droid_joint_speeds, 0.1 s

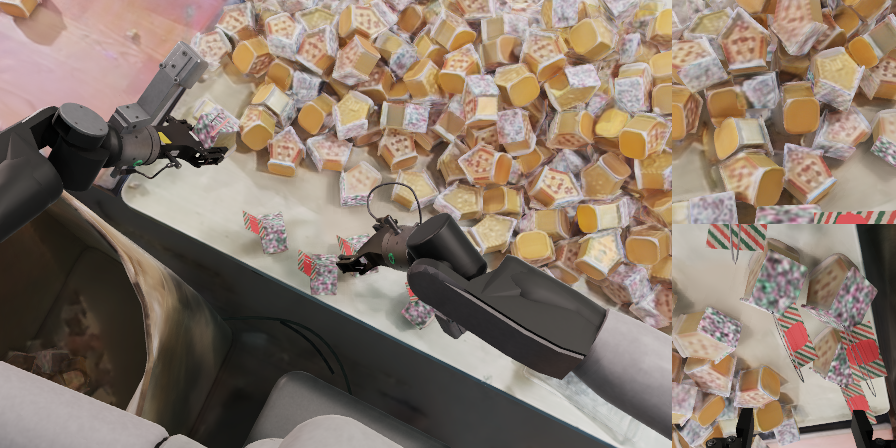R joints 83 14 -93 -95 -76 -57 22, 369 146 184, 14 45 -88, -93 36 3, 62. L joints -25 102 51 -106 -84 25 -13, 411 435 181, 56 -20 -81, -33 -94 0, 46. Camera 106 55 1101, 28 14 -95, 45 -89 0

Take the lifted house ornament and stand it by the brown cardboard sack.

[-0.01, 0.07, -0.07, -0.31, 1.03, 0.51, 1.29, 0.10, -0.05, 0.00, 0.15, 0.00, -0.59, -0.07, 0.69, 0.97]
